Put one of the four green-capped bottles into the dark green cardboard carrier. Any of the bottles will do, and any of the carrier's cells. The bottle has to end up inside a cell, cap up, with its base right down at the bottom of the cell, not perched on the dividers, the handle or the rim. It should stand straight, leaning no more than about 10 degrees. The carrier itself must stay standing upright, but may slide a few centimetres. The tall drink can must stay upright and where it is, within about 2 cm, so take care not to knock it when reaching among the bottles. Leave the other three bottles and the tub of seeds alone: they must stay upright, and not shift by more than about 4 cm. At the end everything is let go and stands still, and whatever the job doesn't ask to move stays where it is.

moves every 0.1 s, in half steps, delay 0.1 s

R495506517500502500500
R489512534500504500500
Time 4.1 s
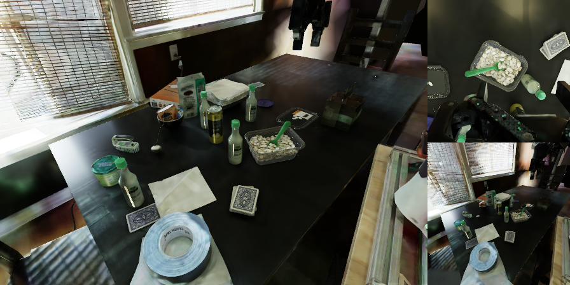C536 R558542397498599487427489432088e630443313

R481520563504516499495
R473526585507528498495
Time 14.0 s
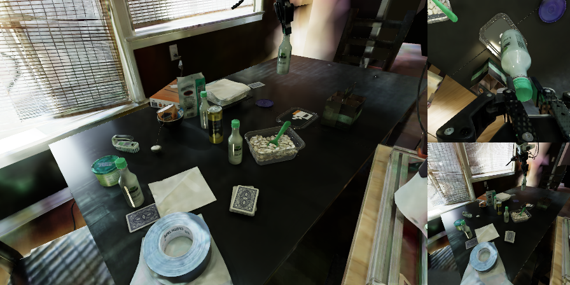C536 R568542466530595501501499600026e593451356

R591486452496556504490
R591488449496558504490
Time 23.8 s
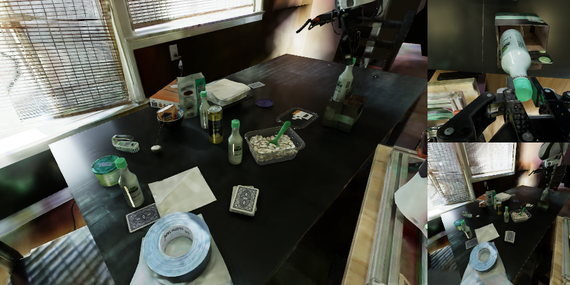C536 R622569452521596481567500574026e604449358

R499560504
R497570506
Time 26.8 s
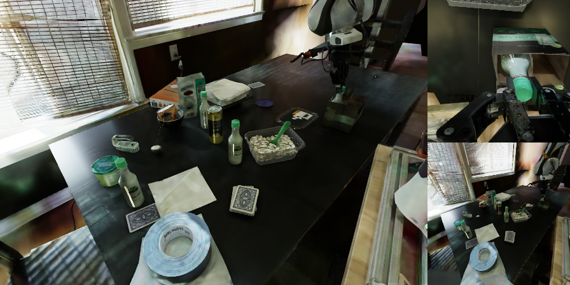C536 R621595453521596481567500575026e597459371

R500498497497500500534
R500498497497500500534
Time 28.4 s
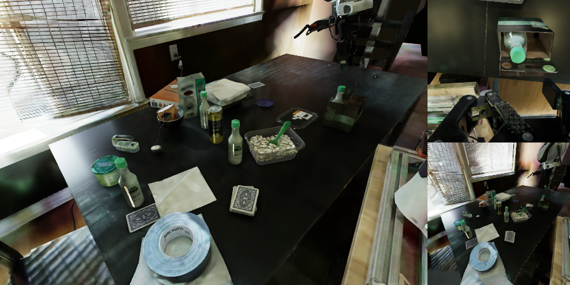C536 R620571452519596479566503575060e603451360

R507490487503500491500
R507496487501502493500
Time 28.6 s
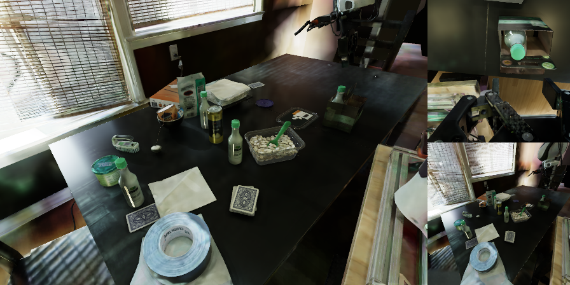C536 R620570452519596480566503575060e603450359

R507498487501502493500
R505498489501502493500
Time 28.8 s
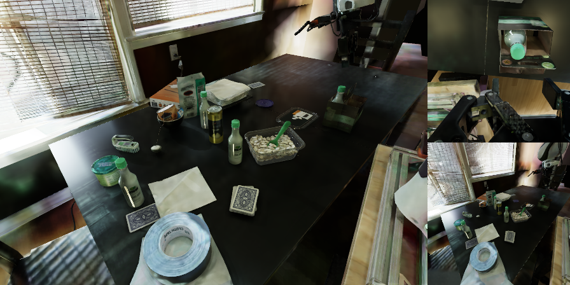C536 R620570452519596479566503575060e603450359

R503498489503502494500
R501496490
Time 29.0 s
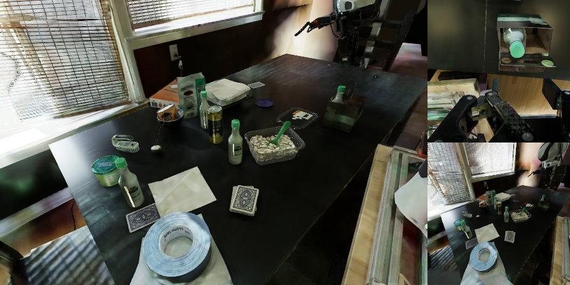C536 R621570451521595479566501575060e603450358

R500496494
R500496497
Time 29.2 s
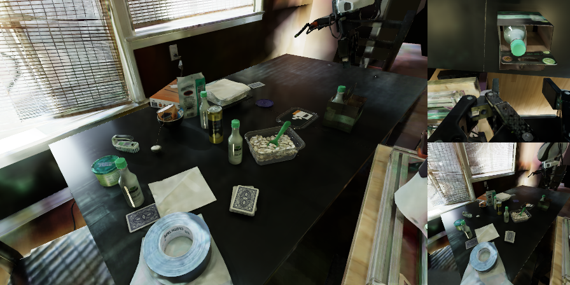C536 R621570450522595479567501574060e603450358

hold
hold
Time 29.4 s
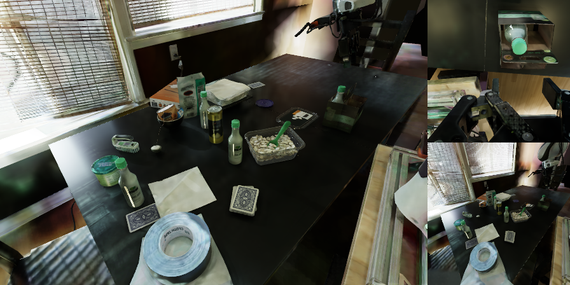C536 R621570450522595479567501574060e603449357

R500502506
R499504507
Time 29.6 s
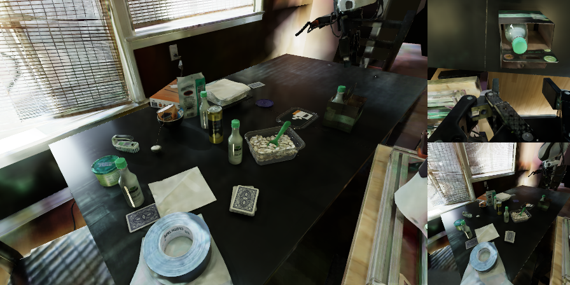C536 R621569450522596480567501574060e604449357

R500504506
R500504506
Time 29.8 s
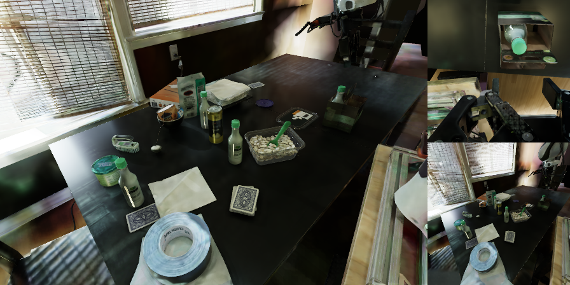C536 R621569450521596480567500574060e604449357

R500504503
R500502503
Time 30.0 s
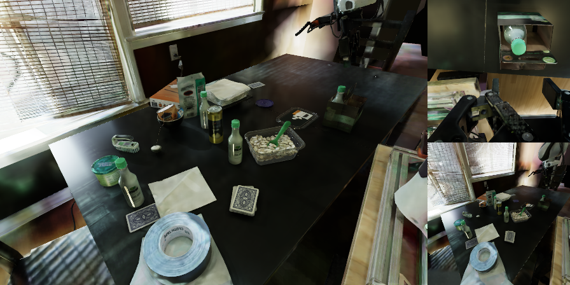C536 R621569450521596481567500574060e604449357

hold
hold
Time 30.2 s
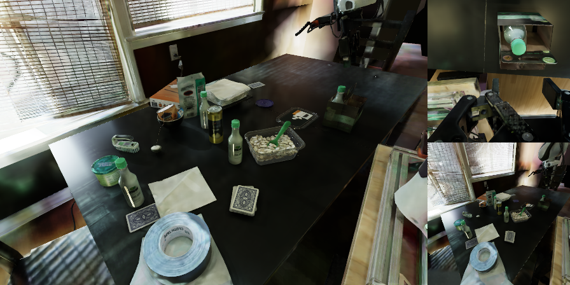C536 R621569450521596481567500574060e604449357

hold
hold
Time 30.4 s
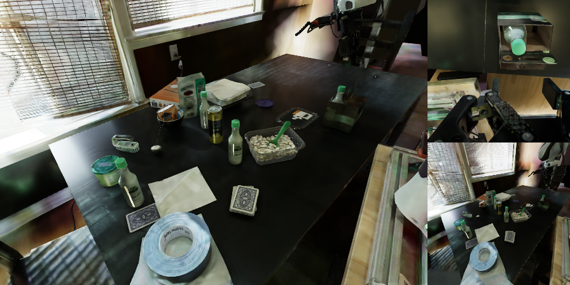C536 R621569450521596481567500574060e604449357

hold
hold
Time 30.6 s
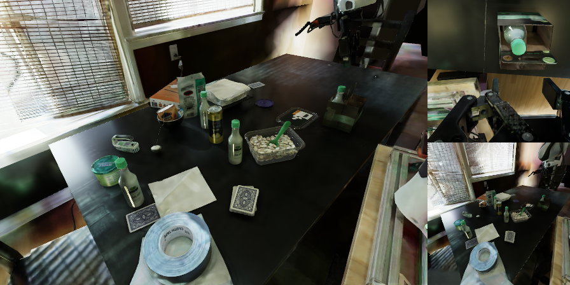C536 R621569450521596481567500574060e604449357

hold
hold
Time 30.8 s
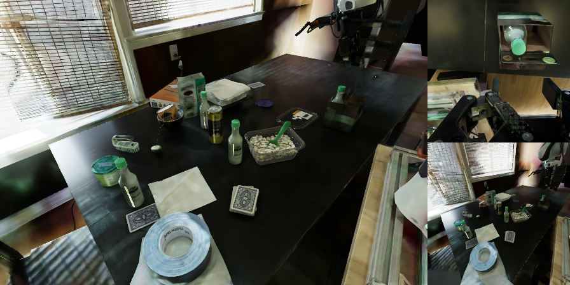C536 R621570450522596480567500574060e604449357

hold
hold
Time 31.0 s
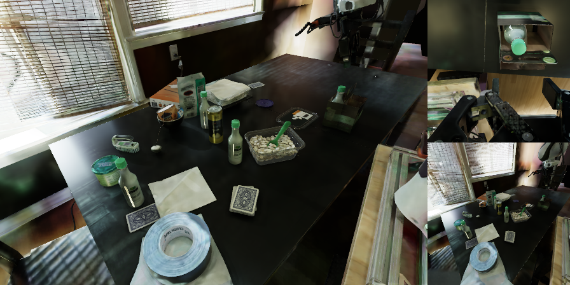C536 R621570450522596480567500574060e604449357

done
